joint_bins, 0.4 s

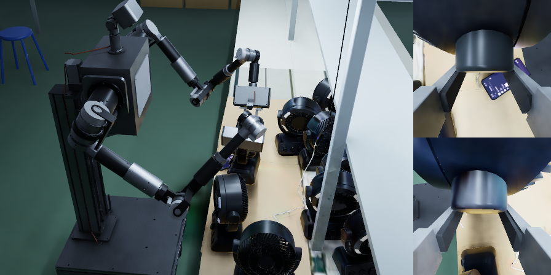R joints 149 -80 -111 -82 64 116 -38, 491 -119 233, -1 51 -86, 99 -10 -8, 36. L joints -129 -96 120 -100 -45 112 42, 517 96 226, -2 -51 -86, -99 13 -6, 36. Camera 501 -1561 1284, -8 82 -56, 99 10 0

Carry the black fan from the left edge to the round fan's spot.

128 130 135 130 124 140 117 0 127 127 141 129 130 119 114 0
